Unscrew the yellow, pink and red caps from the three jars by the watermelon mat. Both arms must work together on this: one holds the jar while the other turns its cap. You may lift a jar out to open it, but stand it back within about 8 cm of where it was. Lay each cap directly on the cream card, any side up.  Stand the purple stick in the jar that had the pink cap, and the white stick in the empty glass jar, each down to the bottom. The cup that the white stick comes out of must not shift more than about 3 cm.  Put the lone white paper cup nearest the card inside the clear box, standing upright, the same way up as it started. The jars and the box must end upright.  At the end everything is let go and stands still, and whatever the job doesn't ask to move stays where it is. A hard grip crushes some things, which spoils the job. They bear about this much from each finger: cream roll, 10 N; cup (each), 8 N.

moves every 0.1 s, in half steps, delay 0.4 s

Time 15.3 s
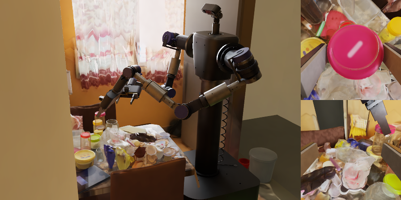C520 R463665690486520403401499514080e540688807 L434671660447583518532500595059e545652620

L545500527e509508486
L522500510
L506498502
hold
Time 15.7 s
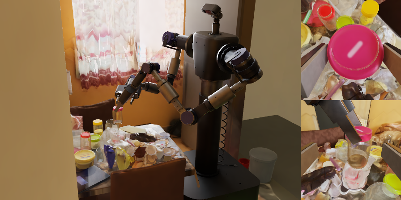C520 R463665690486520403401499514080e540688807 L457669674447583518532500595059e553662625

hold
hold
R500510494
R498518489
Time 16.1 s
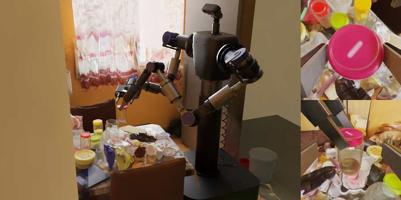C520 R463665690486520403401499514080e540688807 L461668676447583518533500595059e554663624

R497536473
R497554461
R497544456
R495530456
R494518457
R495512460
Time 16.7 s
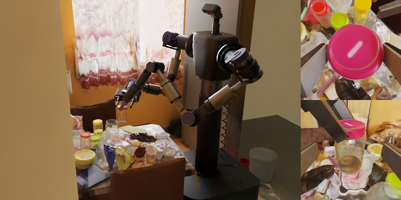C520 R462672686486521403401499514080e541688806 L461668676447583518533500595059e554663624

R497506473e484498496
R497504484e485500507
R498502493
hold
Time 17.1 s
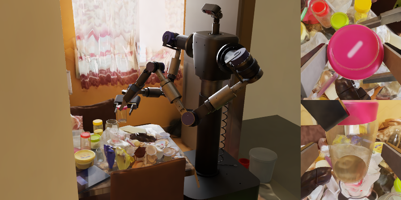C520 R461678677486521403401500514080e541687801 L461668676447583518533500595059e554663624

hold
hold
R500500500500500500493
R500500500500500500493
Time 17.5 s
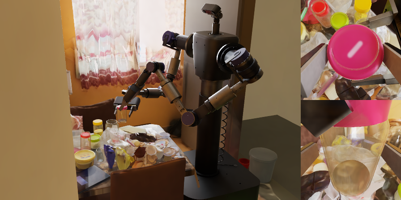C520 R461679673486520403401500514080e539687801 L461668676447583518533500595059e554663624

R500500500500500500486
R500500500500500500486
R500500500500500500486
R500500500500500500486
R500500500500500500486
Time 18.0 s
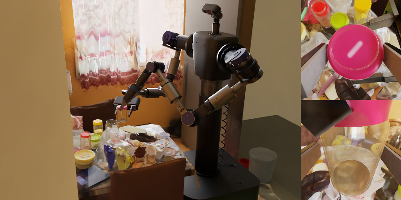C520 R461679673486520403401500514070e539687801 L461668676447583518533500595059e554663624

R500500500500500500493
R500500500500500500493
R500500500500500500493
hold
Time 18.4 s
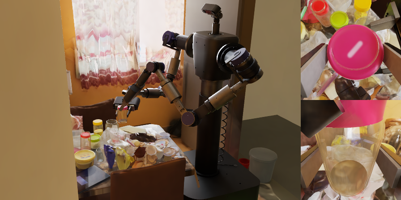C520 R461679673486521403401500514058e539687801 L462669676447583518533500595059e554663624

hold
hold
L500502500500500500521
L500500500500500500521
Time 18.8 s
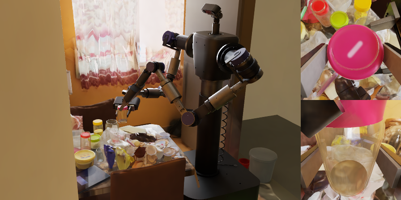C520 R461679673486521403401500514058e539687801 L462669676447583518533500595059e554663624

L500500500500500500507
hold
hold
hold
L503492499
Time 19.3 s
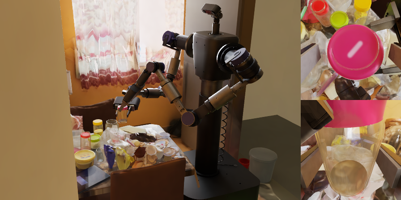C520 R461679673486521403401500514058e539687801 L462669676447583518533500595080e554663624

L508484496
L512464496496506494500
L517448495491514488500e449444484
L504450499479540471500e412392485
L491460501464562453500
L486456503466560454500
